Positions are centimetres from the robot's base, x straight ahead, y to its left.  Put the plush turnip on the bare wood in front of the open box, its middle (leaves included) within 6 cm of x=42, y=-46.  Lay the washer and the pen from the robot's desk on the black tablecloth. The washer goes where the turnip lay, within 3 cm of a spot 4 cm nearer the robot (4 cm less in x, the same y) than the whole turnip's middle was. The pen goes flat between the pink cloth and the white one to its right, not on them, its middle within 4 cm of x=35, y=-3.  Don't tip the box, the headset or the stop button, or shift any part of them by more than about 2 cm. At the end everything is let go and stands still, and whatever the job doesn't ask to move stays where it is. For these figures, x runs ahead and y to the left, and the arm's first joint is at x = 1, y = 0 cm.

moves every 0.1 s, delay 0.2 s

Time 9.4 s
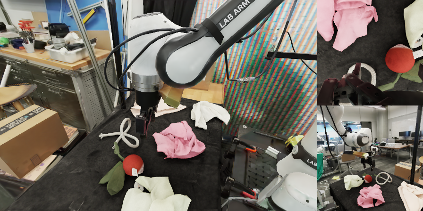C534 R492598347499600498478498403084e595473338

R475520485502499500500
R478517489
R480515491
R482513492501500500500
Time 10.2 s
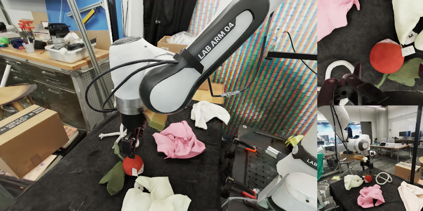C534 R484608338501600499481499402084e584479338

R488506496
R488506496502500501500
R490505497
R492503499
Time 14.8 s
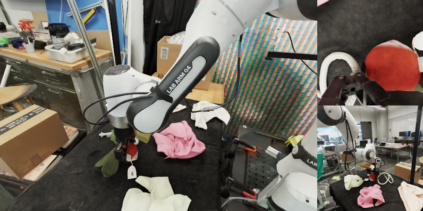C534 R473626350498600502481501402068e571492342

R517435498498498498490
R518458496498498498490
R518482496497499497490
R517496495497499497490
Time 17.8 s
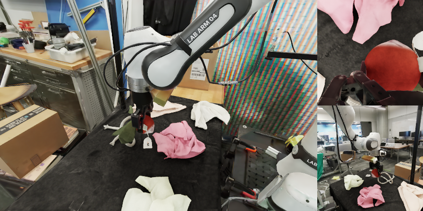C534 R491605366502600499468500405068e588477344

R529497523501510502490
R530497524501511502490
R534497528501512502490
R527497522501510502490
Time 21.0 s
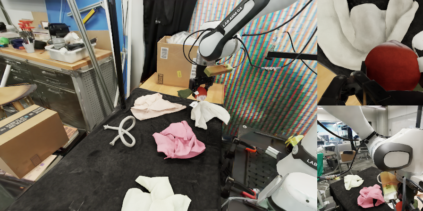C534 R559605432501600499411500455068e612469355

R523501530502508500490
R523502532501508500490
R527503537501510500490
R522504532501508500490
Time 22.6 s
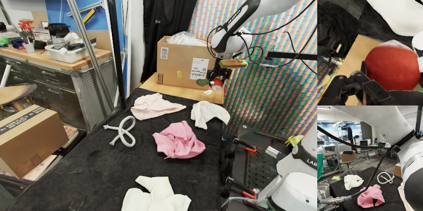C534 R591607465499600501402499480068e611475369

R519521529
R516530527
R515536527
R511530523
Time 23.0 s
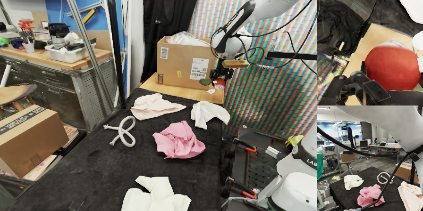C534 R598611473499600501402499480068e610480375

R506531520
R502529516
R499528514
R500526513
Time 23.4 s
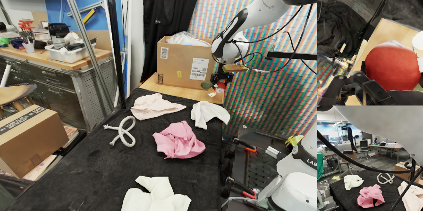C534 R601620476500600499402499480068e607485382

R500523512
R500519511
R499516510
R499515510
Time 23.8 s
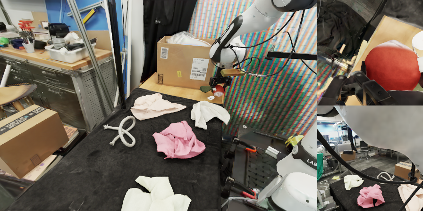C534 R601626477500600499402500480068e606488385

R499514509
R499514509
R500513509
R500510509
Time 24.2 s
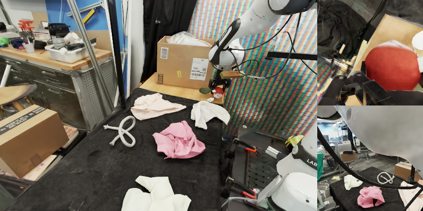C534 R601629477500600499402500480068e606490386

R499507509
R499505508
R499504508
R500504507
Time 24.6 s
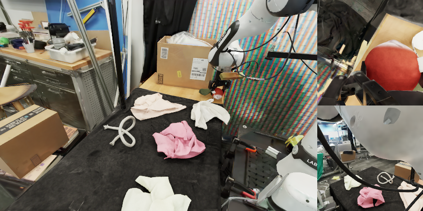C534 R601631478500600499402500480068e605491387

R500504504
R500503502
hold
hold
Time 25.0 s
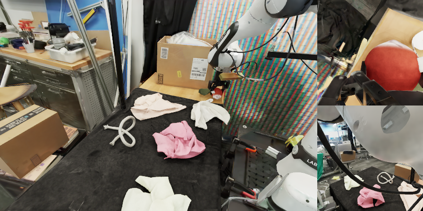C534 R601632479500600500402500479068e605492388

hold
hold
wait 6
R500499499499500500516
R500499499499500500516
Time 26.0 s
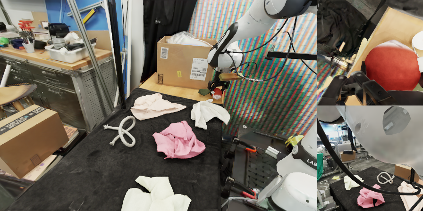C534 R601632479500600500402500479068e605493389

R500499499499500500516
R500499499499500500509
hold
hold
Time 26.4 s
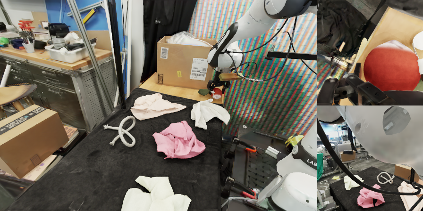C534 R601632479500600500402500479084e605493389

hold
hold
hold
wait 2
R501485500
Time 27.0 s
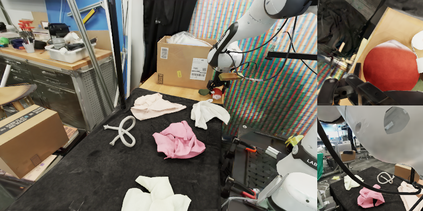C534 R601632479500600500402500479083e605492388

R501472500
R502451498
R503435494
R508440480499495497500
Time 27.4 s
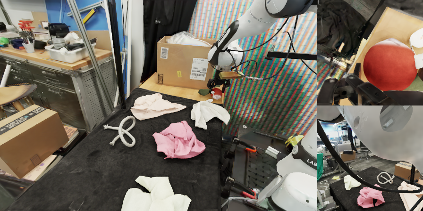C534 R601627480499600499402499479083e606490386

R513452467498492496500
R515469460497491495500
R518483453496489495500
R520491449496486495500
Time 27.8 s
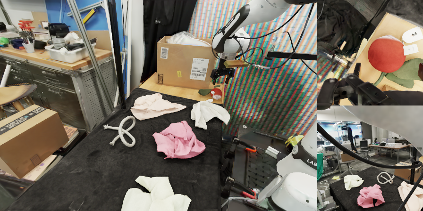C534 R604611476501600498404500473083e610482379

R521493447495485495500
R521495445495484495500
R521495445495484496500
R520496447496484496500
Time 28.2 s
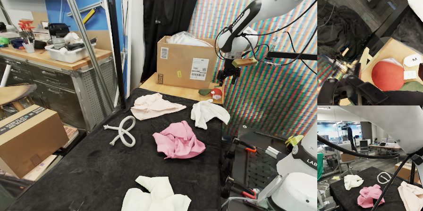C534 R610609464507599492408503460083e614476372

R520498447496483496486
R519500448496483496486
R518502450496483497490
R517504451496483497489
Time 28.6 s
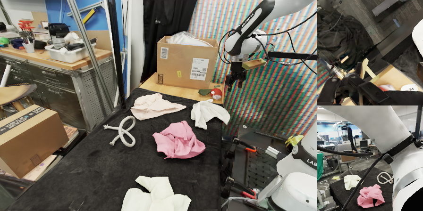C534 R617609450513598488416505446070e618472365

R518505451496483497490
R517505453497483497490
R516506453497482497489
R515506453498482497490
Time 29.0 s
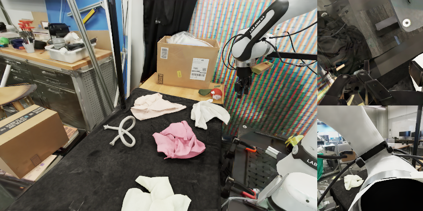C534 R624611437520596483425504434059e622469360

R514507455498482498493
R513509456498482499491
R513512457498482499491
R511512462499483500494
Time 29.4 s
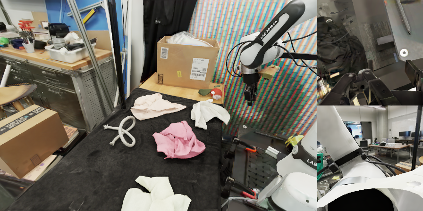C534 R631613425528594481436504423048e626467355

R510516462499486501500
R509520463500488501500
R509521464500489502500
R506517473501492502500
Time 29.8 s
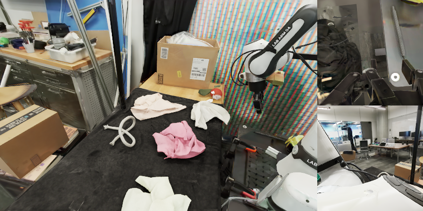C534 R637618412535592481449501414040e629466352

R503516478502493502500
R502515482503494502500
R501515484503495502500
R500514485503497502500
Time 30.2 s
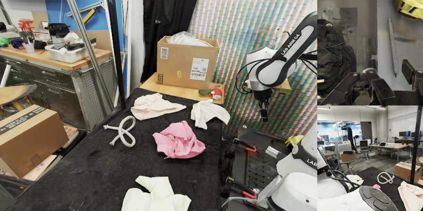C534 R641622404538591481456499410040e630466352

R499513488502497502500
R498512490502498502500
R498512492503498502500
R498512493503498502500
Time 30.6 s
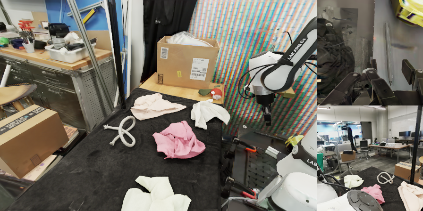C534 R643625400538591482459499409040e630466352

R498512493503498502500
R498512492502498502500
R497510494503499502500
R496508496503500502500
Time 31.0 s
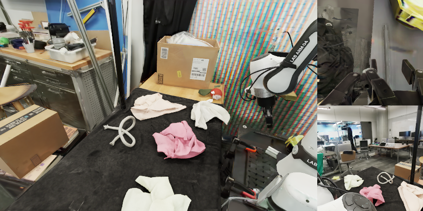C534 R644626398539590482461498408040e630466353

R495507498503500502500
R494506499503500502500
R494506500503500502500
R494506500503500502500
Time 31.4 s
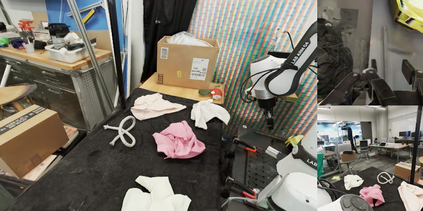C534 R644627397539590482462498408040e630466353

R495505499
R496503499
R498502499
hold
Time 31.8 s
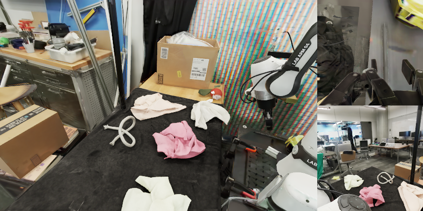C534 R643628397538591484462500408040e629466354

hold
hold
hold
R503509498500500500492
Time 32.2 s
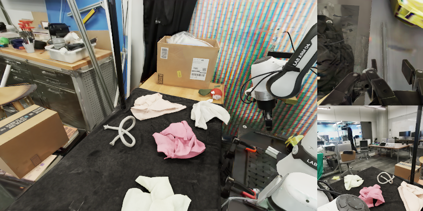C534 R643629397537591484461500408040e629467355

R506517496500501500492
R506517495500501500495
R509520494
R509519495
R508516497
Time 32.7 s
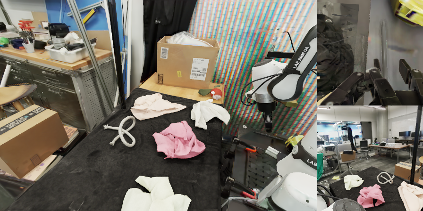C534 R644633396537592485461500408032e627468359

R508515498
R508513501
R508511502
R508510503
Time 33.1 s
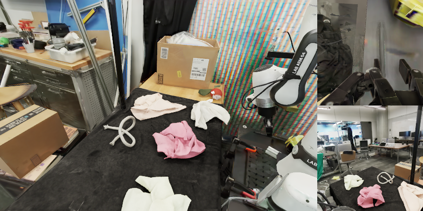C534 R645637393536592484461500408032e623471364

R508510503
R507508504
R507508504
R506509504
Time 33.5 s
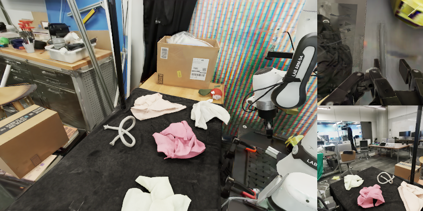C534 R646640393537592484461500408032e621473368

R505507504
R505505504
R504503504
R503501504
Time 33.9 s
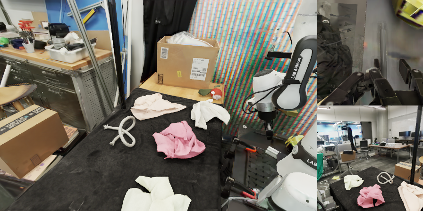C534 R647642393537592484461500408032e619474370

R503500504
R503500504
R502500504
R502500503
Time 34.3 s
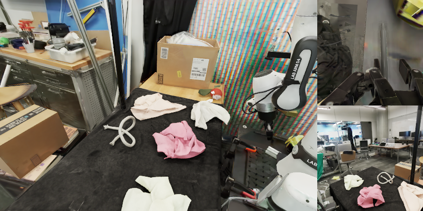C534 R647642393537592484461500408032e619475371

hold
hold
hold
hold
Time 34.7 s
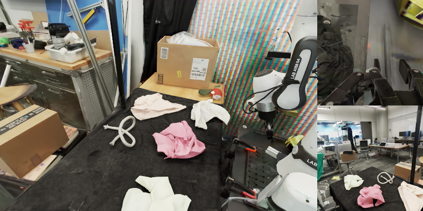C534 R648642394537592484460500408032e619475371

R499500499499500500468
R499500499499500500468
R500500499499500500472
R500500500499500499482
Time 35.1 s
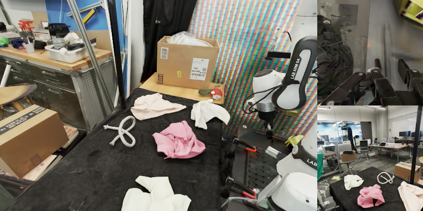C534 R648642394537592484461500408018e619475371

R501500500499500499491
R501500500500500499491
R501500500500500499491
R501500500
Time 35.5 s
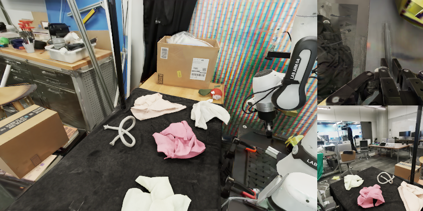C534 R648642394537591484461500408010e619474371

R501500500
R501500500
R501500500
R497490501
R493480503
R490467507
R487456509
R487442513501500503491
R488433514501500504491
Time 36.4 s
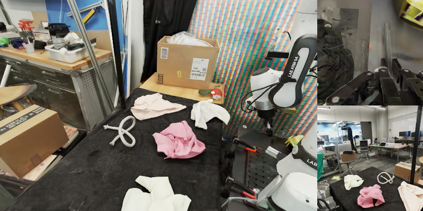C534 R648637396541590483460501408010e622472365

R489446508501500505491
R490464502502499505491
R492481496501499505491
R494492492500499504491
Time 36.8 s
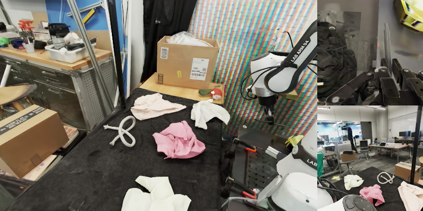C534 R646624401541590483460501408010e631466352

R496496492
R498497494
R498497496
R499497498
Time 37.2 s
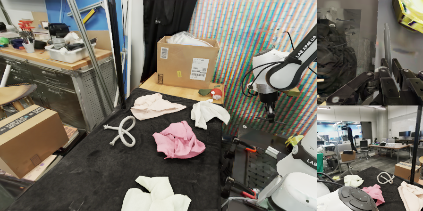C534 R645621400539591484461500408010e635465346

R500497499
hold
hold
hold
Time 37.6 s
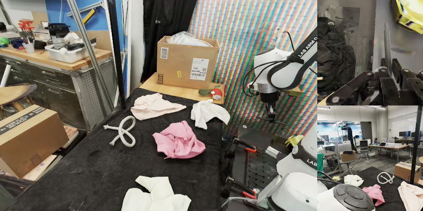C534 R644620399537591484461500408010e636464344

hold
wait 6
R487501498500501499491
R474500495500502499491
R460499493
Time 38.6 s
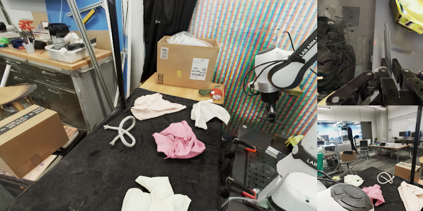C534 R644620399537592484460500408010e636464344

R452498492500503499491
R451497492501504498491
R451496492501505498491
R452495494502505498491
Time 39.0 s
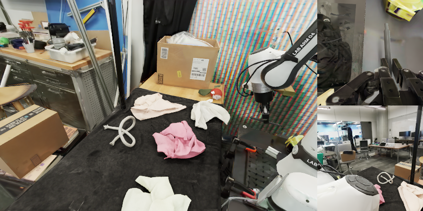C534 R632620396535592482459498409010e634464344

R452495495502504498491
R451495495502504498491
R451496494501505497491
R451497494501505497491
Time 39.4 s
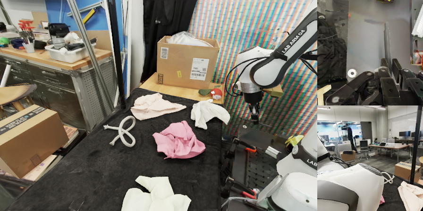C534 R618619393534592481456498410010e631464344

R451498495501505497491
R451499495501505497491
R451499495501505496491
R451499495501505496491
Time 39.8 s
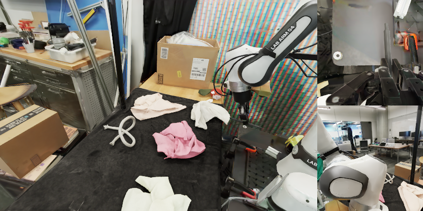C534 R603617390533592480453498412010e627464344

R450500495501505496491
R450500494501505496491
R450503494501505496491
R450506494501505497491
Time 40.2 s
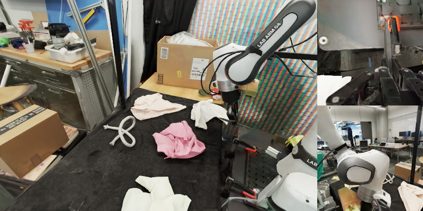C534 R589616387533592479450498413009e621465345

R450509494501505497491
R453517494500504496491
R455524494500503496491
R459528495500502496491
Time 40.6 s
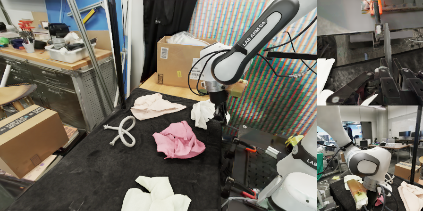C534 R575617385531592478447498415009e613467347

R470525497501502496491
R474525499501502497491
R478524500502502498491
R479524500502502499491
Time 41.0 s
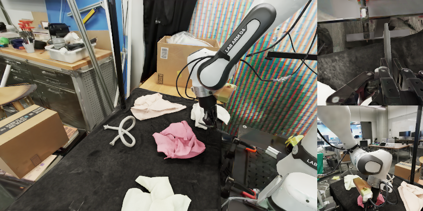C534 R566622382534591477447498415009e604471350

R480522500502502499491
R484521500502502500491
R487520500503502500491
R490519501503502500491
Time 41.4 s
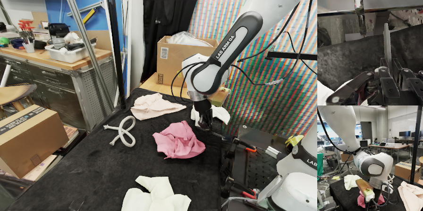C534 R563627382535591476447498415009e598473352

R491518500503502500491
R491517500502502500491
R491517500502502500491
R492514500502502500491
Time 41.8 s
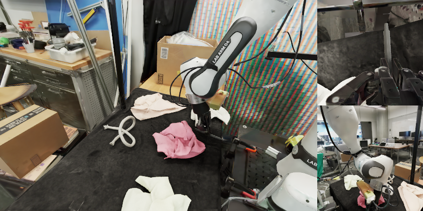C534 R562630382534591477447498415009e596475354

R492512500502502500491
R492509500502502500491
R492508500502502500491
R492507500502502500491
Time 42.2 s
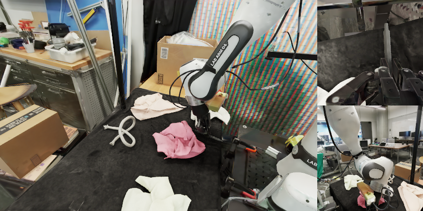C534 R562632382535591477447498415009e594476354

R493507500
R494507499
R496505499
R498503500
